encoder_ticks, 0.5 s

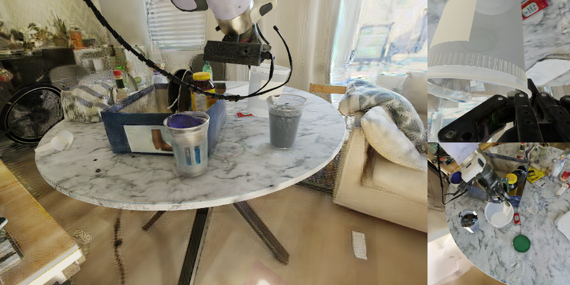R joints -4 38 -29 -97 87 141 -96, 718 -315 175, 69 13 -71, -11 99 8, 7. Camera 101 -656 286, 68 57 -46, 61 -79 -6
2002,2479,1722,947,3042,3653,957,7

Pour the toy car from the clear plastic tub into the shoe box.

1989,2495,1759,915,3250,3705,685,0
